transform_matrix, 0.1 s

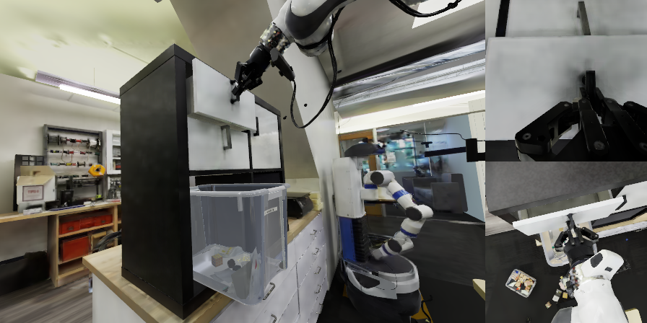R 726 20 674, 82 -1 -57, 3 100 2, 14. Camera 382 513 379, 56 -82 7, -82 -57 -6
matrix: -0.568 0.028 0.822 0.726 0.035 0.999 -0.011 0.020 -0.822 0.023 -0.569 0.674; gripper: 0.014

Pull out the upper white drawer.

matrix: -0.546 0.037 0.837 0.673 0.037 0.999 -0.020 0.023 -0.837 0.020 -0.547 0.668; gripper: 0.000
